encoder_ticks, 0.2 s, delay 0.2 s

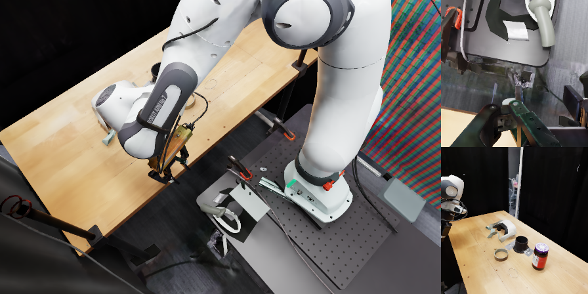R joints 16 18 30 -133 2 123 31, 245 318 92, -42 -18 -89, -26 96 -7, 50. Camera -88 427 913, 36 -29 -89, -64 -77 -1
2225,2250,2394,533,2072,3451,2405,50

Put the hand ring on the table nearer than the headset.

2260,2210,2433,454,2041,3509,2348,50
